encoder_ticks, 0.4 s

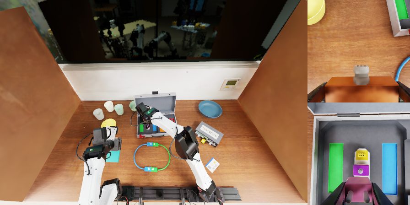R joints 42 130 118 -51 15 34, 435 90 125, 48 10 -87, 9 -99 -6, 24. L joints 12 51 46 -50 9 12, 242 275 177, 58 -4 -81, -5 -100 2, 64. Camera -75 20 878, 68 2 -74, 1 -100 -2
2529,3527,3387,1465,2221,2436,24,2187,2625,2577,1475,2155,2183,64

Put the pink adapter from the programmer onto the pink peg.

2542,3549,3363,1466,2244,2451,0,2183,2623,2568,1479,2119,2156,23
